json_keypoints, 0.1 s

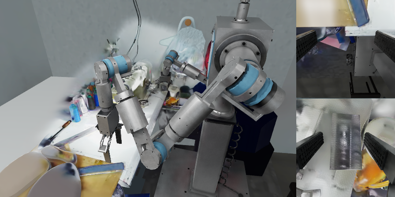R 403 -498 11, 18 -57 -80, -96 -27 -3, 72. L 409 399 168, -1 -2 -100, 0 -100 2, 92. Camera 123 890 754, 24 -82 -52, -96 -28 -1
{"right": {"points": [381.1, -429.6, 107.3, 447.3, -485.4, 12.4, 358.8, -510.3, 9.8]}, "left": {"points": [410.4, 401.9, 287.6, 409.3, 342.8, 169.0, 409.5, 455.1, 166.3]}}

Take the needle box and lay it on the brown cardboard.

{"right": {"points": [381.1, -429.5, 105.2, 448.1, -485.1, 10.3, 358.2, -510.5, 7.7]}, "left": {"points": [410.3, 401.9, 287.6, 409.2, 343.0, 169.0, 409.4, 455.2, 166.3]}}
